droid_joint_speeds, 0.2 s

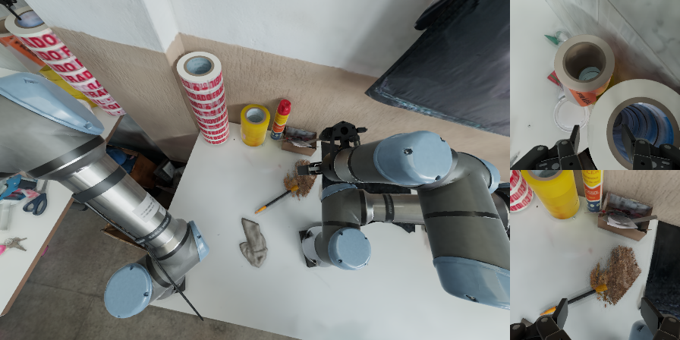R joints -17 -29 -132 -102 71 72, 249 -247 270, 34 0 -94, 0 -100 0, 87. L joints -59 -130 -31 -90 92 -4, 774 623 422, 28 20 -94, 57 -82 0, 55. Camera 77 7 751, 37 -12 -92, -15 -99 7

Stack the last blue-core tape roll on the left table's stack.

[0.00, 0.00, 0.00, 0.00, 0.00, 0.00, 0.00, 0.18, 0.62, -0.91, 0.30, -0.06, 0.17, 0.29]
